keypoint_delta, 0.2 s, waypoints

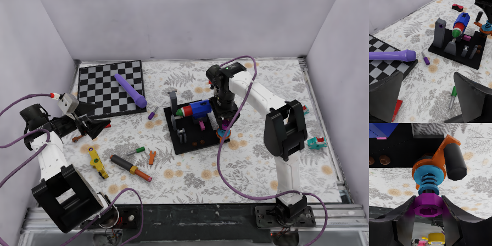R 137 850 502, -1 100 0, 97 1 25, 36. L -301 727 478, 75 9 65, 66 -1 -75, 79. Camera 963, -2 86 51, 100 2 0

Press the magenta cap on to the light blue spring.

R501502498513500505487500499 L500500500500500500500500500
